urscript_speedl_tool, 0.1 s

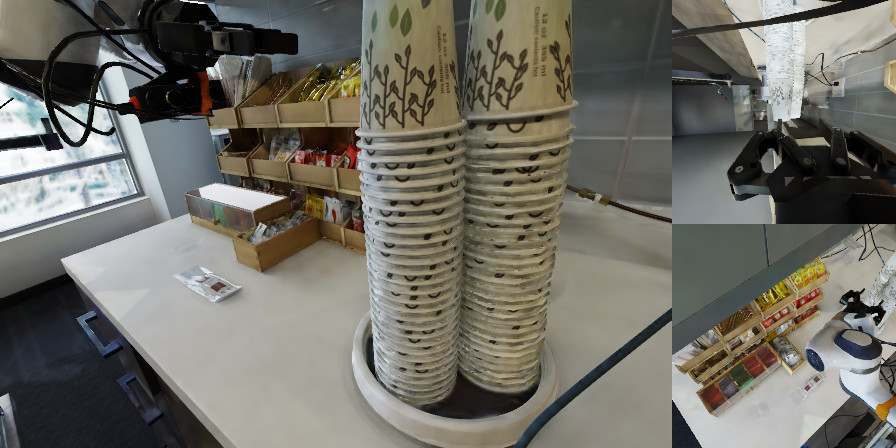R -64 -51 402, 82 22 -53, 54 -2 84, 67. Camera 331, -4 38 92, 99 11 0

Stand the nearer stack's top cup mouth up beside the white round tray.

speedl(in_tool([-0.016, -0.047, 0.083, -0.10, -0.61, -0.02]), a=5)
rq_move(60)
